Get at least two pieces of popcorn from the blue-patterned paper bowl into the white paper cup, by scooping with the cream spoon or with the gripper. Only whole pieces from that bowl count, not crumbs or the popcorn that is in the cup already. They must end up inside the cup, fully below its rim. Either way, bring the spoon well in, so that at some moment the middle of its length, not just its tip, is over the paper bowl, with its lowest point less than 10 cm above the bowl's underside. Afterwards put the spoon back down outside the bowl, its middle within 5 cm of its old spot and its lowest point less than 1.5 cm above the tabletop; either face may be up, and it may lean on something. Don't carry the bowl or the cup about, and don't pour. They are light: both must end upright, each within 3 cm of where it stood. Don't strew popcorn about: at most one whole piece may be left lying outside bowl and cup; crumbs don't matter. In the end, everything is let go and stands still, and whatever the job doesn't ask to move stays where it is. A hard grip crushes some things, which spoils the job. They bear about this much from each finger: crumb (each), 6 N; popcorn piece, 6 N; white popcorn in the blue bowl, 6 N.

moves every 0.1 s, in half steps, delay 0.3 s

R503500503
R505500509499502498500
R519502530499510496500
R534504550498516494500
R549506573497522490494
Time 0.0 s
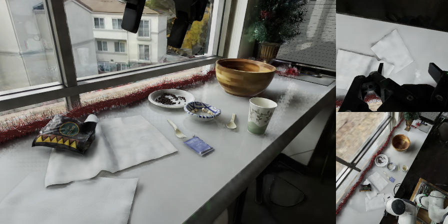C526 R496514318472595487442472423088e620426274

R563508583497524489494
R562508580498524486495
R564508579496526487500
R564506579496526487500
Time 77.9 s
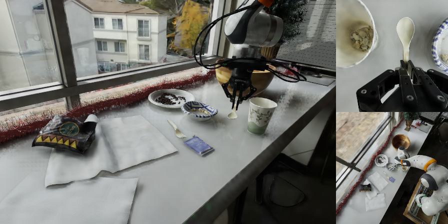C526 R571588428493597477409503541011e598452349

R482518501499498511490
R482516501499498511490
R482518501499498511490
R482516503501498510490
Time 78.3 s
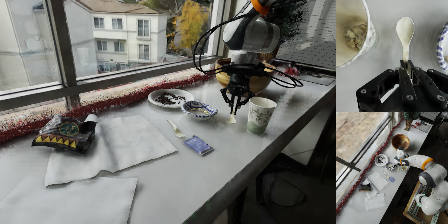C526 R571593428492597475408503540011e598455352

R482514503501498510490
R483512505502498512490
R483508505503498511490
R483506505503498510490
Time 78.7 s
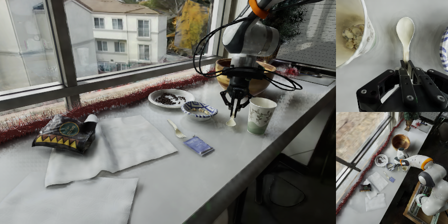C526 R570595427492596474408503540011e598457353

R483504505503500510490
R483502505503500510490
R483502505503500510490
R483502505503500510490
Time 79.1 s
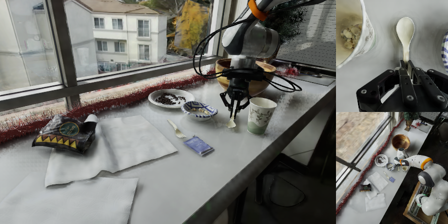C526 R570596427492596474408503539011e598458354

R485502505503500510490
R488502502502500508490
R494500500
hold
hold
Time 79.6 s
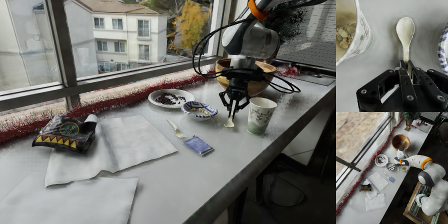C526 R568597428489596475408499539011e598458354

hold
hold
R501500496
hold
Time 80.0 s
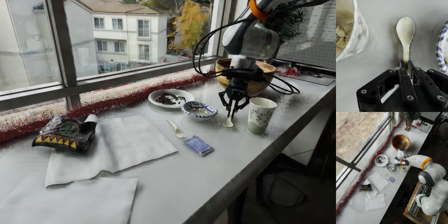C526 R568597428487596475408498539011e599458354

hold
hold
hold
hold
hold
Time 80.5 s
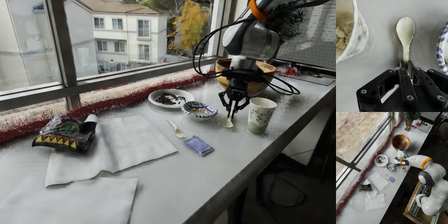C526 R568597428487596475408498539011e599458354

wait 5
R502496499500500500520
R502498499500500500520
R499498498500500500519
R499500498500500500510
hold
hold
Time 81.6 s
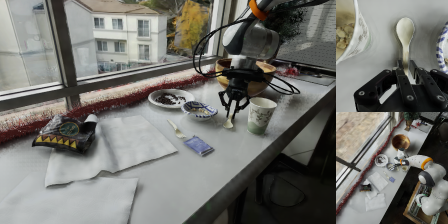C526 R568597428487596475408498539029e599458354

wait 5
R500498500
R500494500
R500476500
R500460500
R499434498
R500414494
R501400489
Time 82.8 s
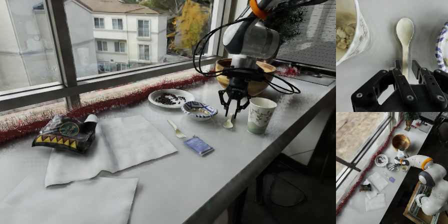C526 R568595429487596476408497540030e599456353

R502392487
R502394487495498497525
R502396485495498497525
R502412485496498499540
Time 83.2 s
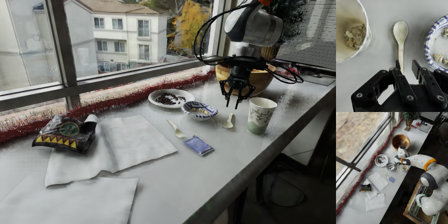C526 R568584430487596477408497540030e599452349

R500426487496500499539
R500452487494500500537
R502470487494500500527
R503488489493500498518
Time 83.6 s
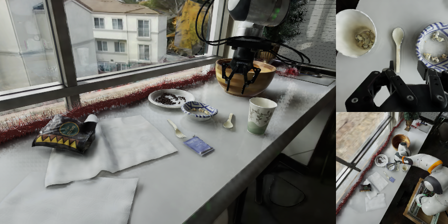C526 R568569429487597477408497539056e599445343

R502496491495500497509
R502498493
R503498495
R503496495
